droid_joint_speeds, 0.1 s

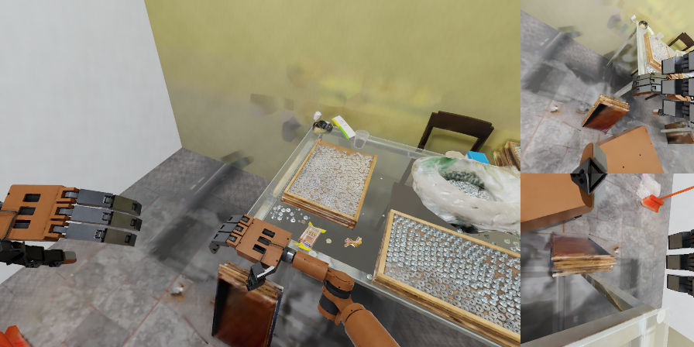R joints 116 -105 -91 -35 98 53 -130, 468 45 -26, -12 -3 -99, -98 -18 13, 114, tips -129 -30 147, -225 -161 107, -202 -193 106, -176 -221 96. L joints -110 -48 -99 57 -128 -122 -65, 437 440 179, 30 3 -95, 66 -73 19, 115, tips -132 40 142, -208 171 112, -183 202 110, -152 224 100. Torso joints 556. Base. Camera 85 2 736, 74 -1 -67, -1 -100 0

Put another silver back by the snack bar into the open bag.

[0.19, 0.00, 0.15, 0.70, 0.26, 0.14, -0.56, 0.00, 0.000, 0.000, 0.000, 0.000, 0.000, 0.000, 0.000, 0.000, 0.000, 0.000, 0.000, 0.000, 0.00, 0.00, 0.00, 0.00, 0.00, 0.00, 0.00, 0.06, 0.000, 0.000, 0.000, 0.000, 0.000, 0.000, 0.000, 0.000, 0.000, 0.000, 0.000, 0.000, 0.000, 0.000, 0.000, 0.00]
